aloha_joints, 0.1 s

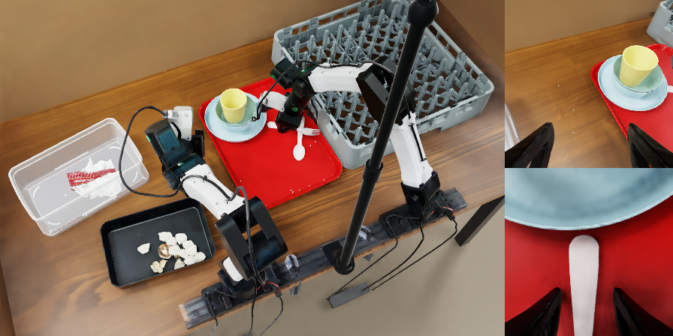R joints 21 125 87 -38 -7 -29, 415 -59 19, 16 21 -96, 78 -62 -1, 39. L joints 14 73 46 -11 31 22, 372 244 210, 78 -36 -51, -41 -91 1, 59. Camera -374 388 1282, 47 -20 -86, -41 -91 0
[0.246, 1.271, 0.809, -0.195, 0.543, 0.388, 0.61, 0.371, 2.178, 1.513, -0.662, -0.115, -0.511, 0.40]

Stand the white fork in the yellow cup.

[0.246, 1.271, 0.809, -0.195, 0.543, 0.388, 0.62, 0.380, 2.203, 1.507, -0.644, -0.109, -0.493, 0.40]
